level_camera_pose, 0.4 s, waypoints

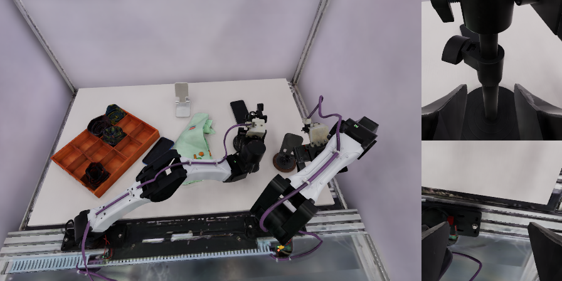R 320 663 335, -9 94 32, 98 1 22, 86. L 151 739 562, 9 5 99, 100 1 -10, 50. Camera 835, 0 82 58, 100 0 0
R580666334491594532598501522086 L538685391509505599600501490050

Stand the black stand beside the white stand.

L538682390510504599600499490000
